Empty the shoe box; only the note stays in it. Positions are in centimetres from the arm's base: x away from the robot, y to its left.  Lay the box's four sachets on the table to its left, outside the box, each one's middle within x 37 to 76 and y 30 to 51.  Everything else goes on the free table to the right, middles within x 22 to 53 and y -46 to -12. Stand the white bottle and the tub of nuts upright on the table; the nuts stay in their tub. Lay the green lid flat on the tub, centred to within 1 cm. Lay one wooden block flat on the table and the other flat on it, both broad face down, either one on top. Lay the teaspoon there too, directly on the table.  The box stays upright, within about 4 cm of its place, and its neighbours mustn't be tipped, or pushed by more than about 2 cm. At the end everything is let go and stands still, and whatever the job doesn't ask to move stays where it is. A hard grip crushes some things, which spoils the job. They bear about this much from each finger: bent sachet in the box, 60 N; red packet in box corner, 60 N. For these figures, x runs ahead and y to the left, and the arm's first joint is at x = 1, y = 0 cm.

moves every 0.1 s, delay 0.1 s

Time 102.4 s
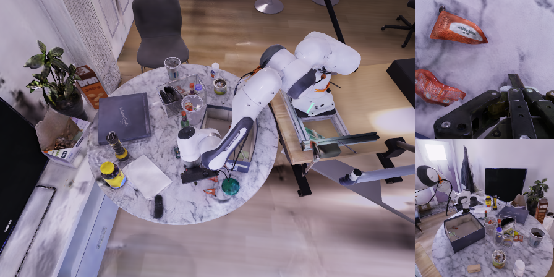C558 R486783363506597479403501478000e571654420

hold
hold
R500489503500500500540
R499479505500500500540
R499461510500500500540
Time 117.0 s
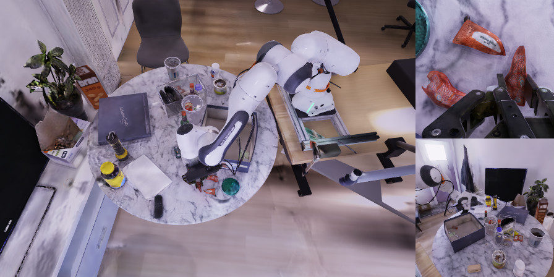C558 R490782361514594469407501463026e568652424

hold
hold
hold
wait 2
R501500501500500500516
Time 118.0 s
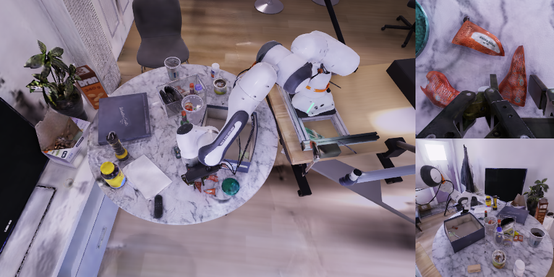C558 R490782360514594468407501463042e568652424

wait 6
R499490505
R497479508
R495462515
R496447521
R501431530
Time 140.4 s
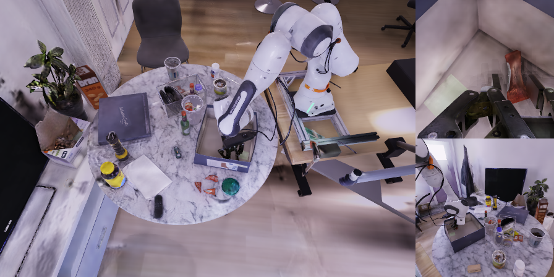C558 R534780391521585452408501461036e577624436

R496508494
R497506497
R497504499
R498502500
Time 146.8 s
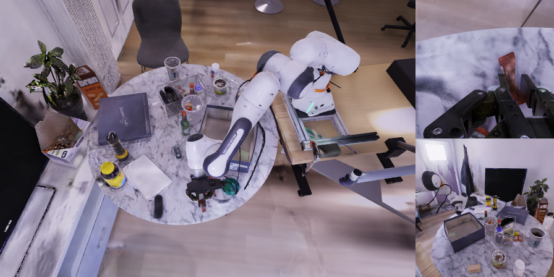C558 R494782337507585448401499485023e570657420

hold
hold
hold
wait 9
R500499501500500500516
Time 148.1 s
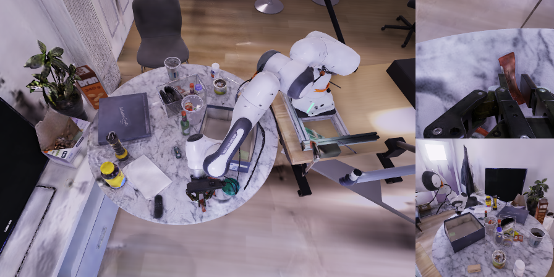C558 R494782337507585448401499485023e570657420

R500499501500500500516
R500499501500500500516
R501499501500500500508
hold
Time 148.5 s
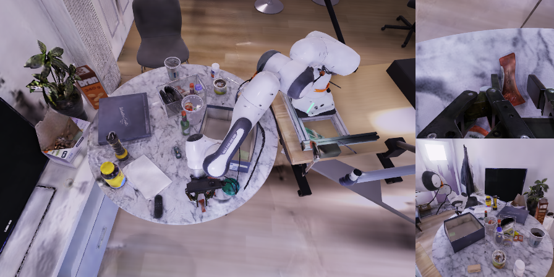C558 R494781337507585448401499485039e570657420

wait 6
R500491506
R500481512
R502471518503495500500
R507465522507489501500
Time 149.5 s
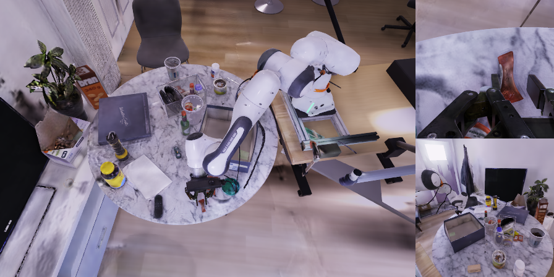C558 R493778339507586449401499485038e571654421

R513467522510483502500
R520473520513481503500
R525482515514480505500
R527489511514479506500
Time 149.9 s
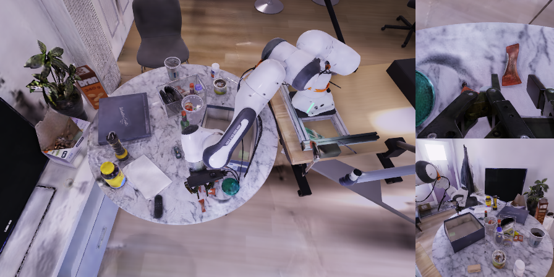C558 R496769344513590458405500470038e573646421

R528493508514479507500
R527495507513478507500
R525496507513478508500
R524497507512478508500
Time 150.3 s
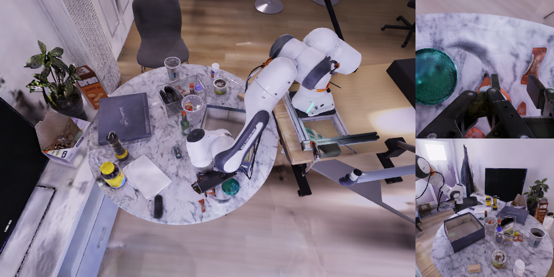C558 R505767346515596476414500448038e580641417

R525497506511477509500
R526497506511477509500
R527497505510476510500
R528496505509476511500
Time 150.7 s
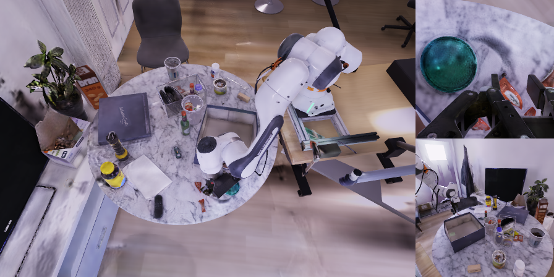C558 R511766347512599489425501433038e585637414

R528496504507478512500
R528496503506480511500
R519496503504486508500
R510497502501491505500
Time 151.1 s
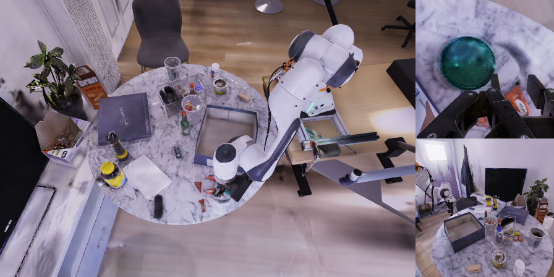C558 R521765348503600500441502420038e593633412

R501497501500494504500
R496498501499495503500
R496499499499496503500
R497500497499496503500
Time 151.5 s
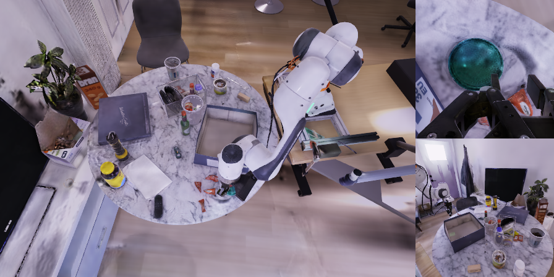C558 R522765350502600501442502418038e595631412

R499500496499497502500
R500500496
R501500497
hold
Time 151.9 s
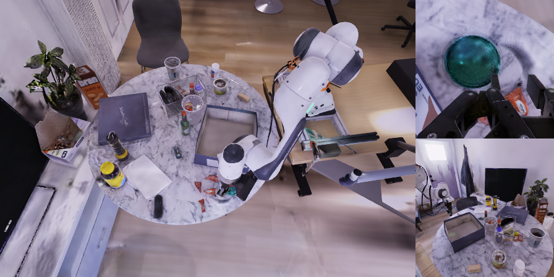C558 R522765349500600501444501417038e595631412

hold
hold
hold
R499515502500500500488
R499527503500500500488
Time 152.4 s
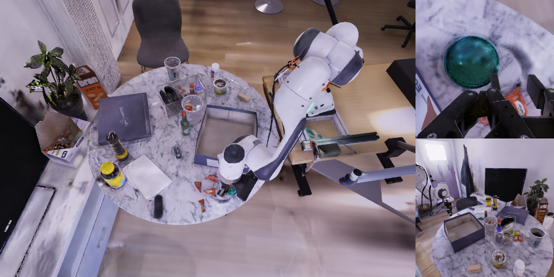C558 R522765349500600500445500417037e595631411

R498534503500500500491
R498538501
R497536498
R496531496
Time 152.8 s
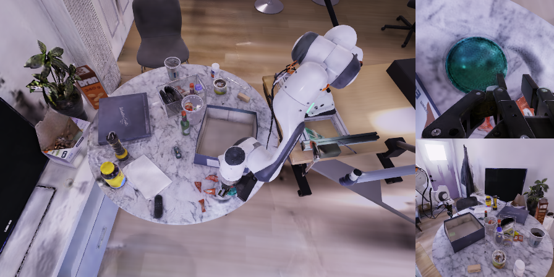C558 R523773351499600502445501416026e594634410

R495524494
R494520492
R493518491
R493517491498501499500
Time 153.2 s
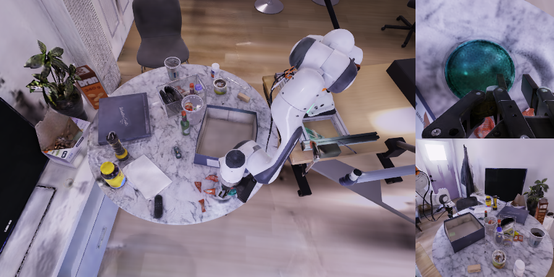C558 R523778352499600502446501416026e593637409

R494515491498501498500
R496513493498501498500
R498512495497502499500
R500510497497502499500
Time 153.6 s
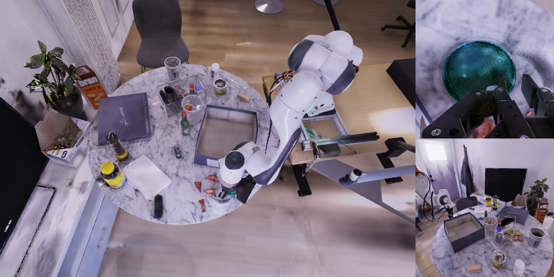C558 R523780352499600502446501416026e593638408

R500509497498502499500
R500508497498501498500
R500507497498501498500
R499507496498502498500
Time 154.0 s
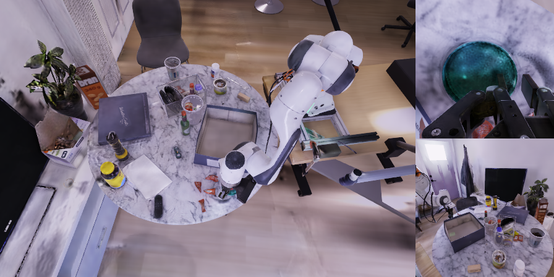C558 R523780352498600502446501416026e592639408

R499507496498502498500
R499507496498502498500
R499507497
R498505496
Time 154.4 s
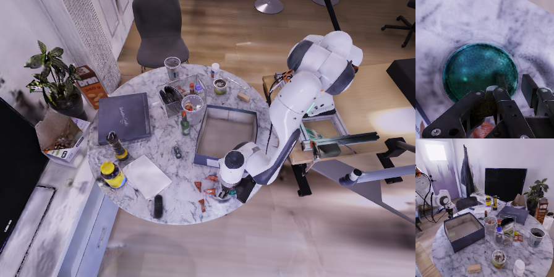C558 R524781352500600501445501417026e592639408

R497503496
R497501496
R498500497
hold
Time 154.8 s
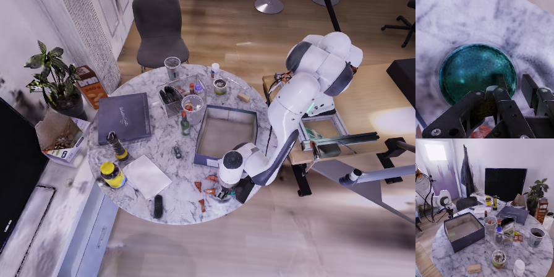C558 R523782351500600500445500417026e591640408

hold
hold
hold
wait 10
R501500501500500500474
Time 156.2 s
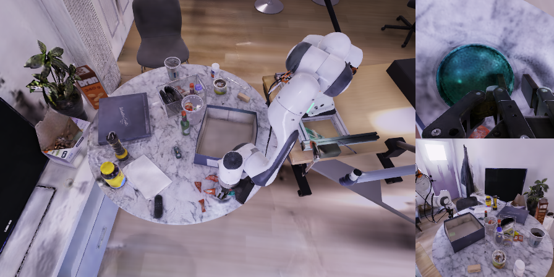C558 R523782351500600500445500417026e591640408

R501500501500500500474
R501500501500500500477
R501500501500500500487
hold
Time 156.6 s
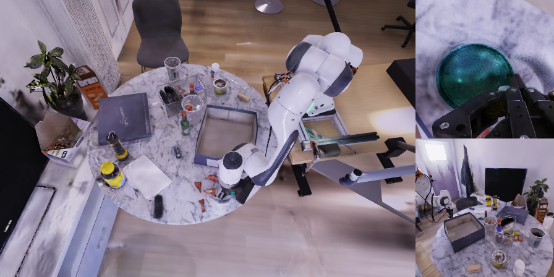C558 R523782351500600500445500417002e591640408

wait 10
R500488500
R500477500
R500458500
R501442501
R501424503
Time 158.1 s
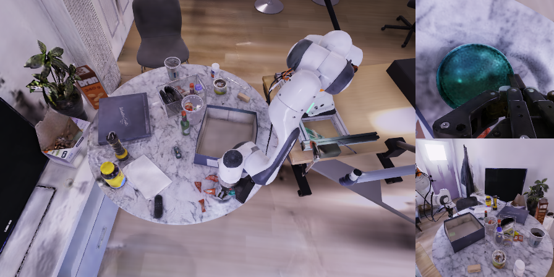C558 R522776350500600499444499417002e593635410

R503413505
R503406513
R504405521503499501498
R503414540503498501498
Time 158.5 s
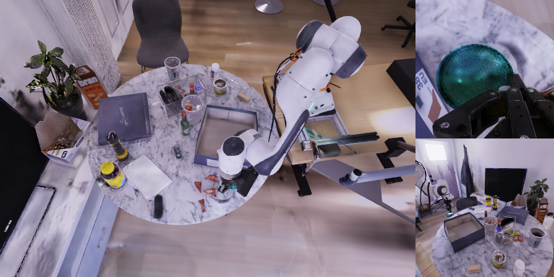C558 R522754349501600498445499416002e597624416

R503423556503498501498
R502446576503497501498
R503464588502496501498
R504483596502495500498
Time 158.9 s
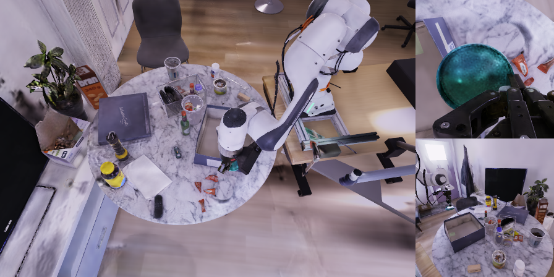C558 R520731367501600499448500415002e603609431

R503495597501494501498
R501501595500493502498
R500504593500493502498
R500503591500493503498
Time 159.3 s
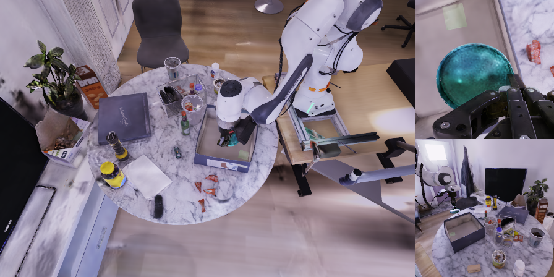C558 R520732396502600500452502412002e606601445

R499502590500492503498
R498502589499492503498
R497502589499492503498
R496502589499492503498
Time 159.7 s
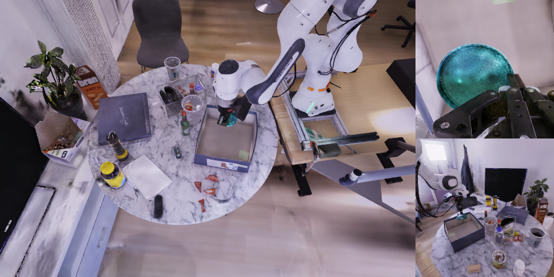C558 R520735424502600500458501409002e607597456

R496502589500492503498
R495502588500492503498
R494503588500492503498
R493503588501493503498
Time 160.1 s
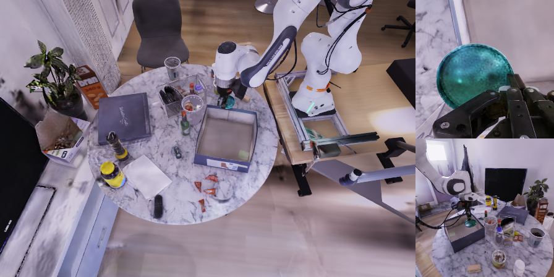C558 R520737452502600499465500406002e608596464

R492504588501493502498
R492505588501493502498
R490507588501494502498
R489516586501495502498
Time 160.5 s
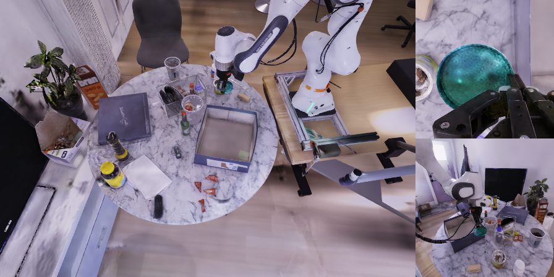C558 R520738479502600498471499404002e606596469

R487523584502495502498
R485534574504496502498
R483542565505496501498
R484548546506497500498e439532490
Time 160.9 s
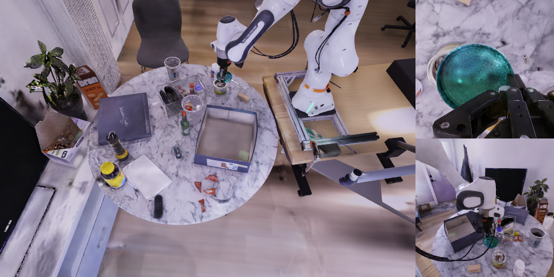C558 R521744498500600495474495404002e600599469

R484552533505497499498e441535493
R484548520504498499498
R484542514503499500498
R484531511503499501498
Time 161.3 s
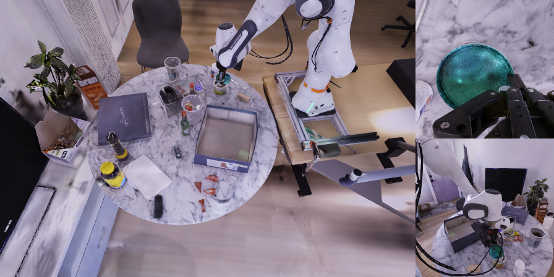C558 R521759506501600497476498403002e586606467

R485523509503500501498
R485514508503500502498
R485508508
R486504508
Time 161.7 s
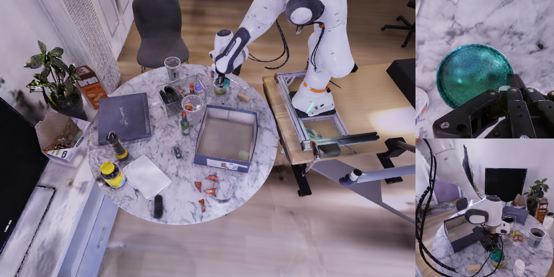C558 R520764506502600499476499403002e581610467

R486502508
R487502508
R487502508
R490502506
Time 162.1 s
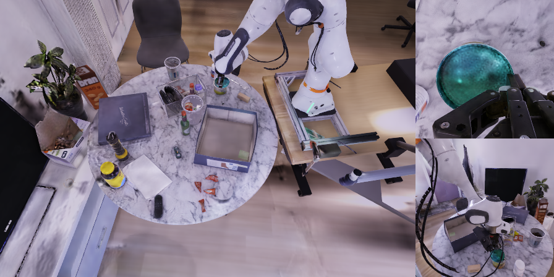C558 R519764507500600499476499403002e580611467

R493503504
R496502502
hold
hold
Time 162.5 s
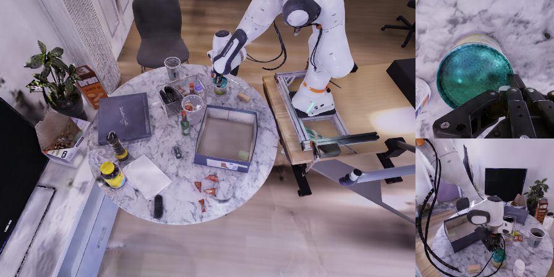C558 R517765508500600500476500403002e579612467

hold
hold
R501498499
R501498499
R501498499
R501498499
R501498499
R501498499
R501499499
R501499499
R501499499
R501499499
R501499499
hold
R502499500
R502500500
R502500500
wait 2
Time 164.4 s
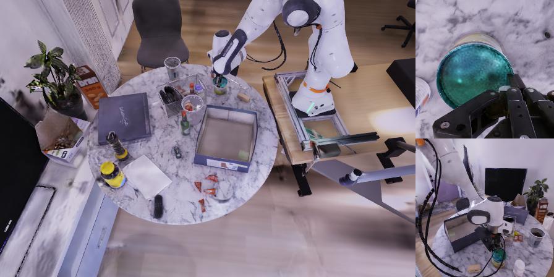C558 R517765508500600500476500403002e579612467

hold
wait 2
R500500500500500500538
R500500500500500500538
R500500500500500500534
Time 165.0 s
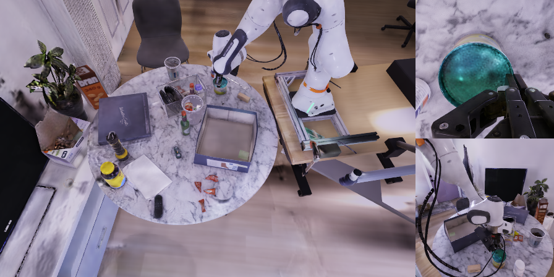C558 R517765508500600500476500403010e579612467

R500500500500500500525
R500500500500500500516
R500500500500500500507
hold
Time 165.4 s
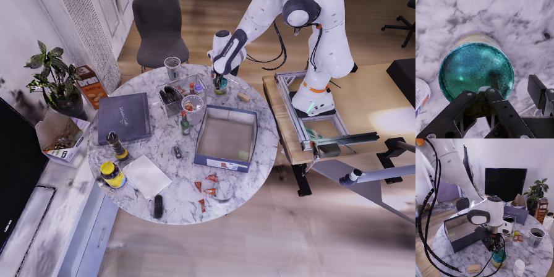C558 R517765508500600500476500403040e579612467

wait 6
R500499500
R500498500
R500493500
R500488500
R501478500
R502469499
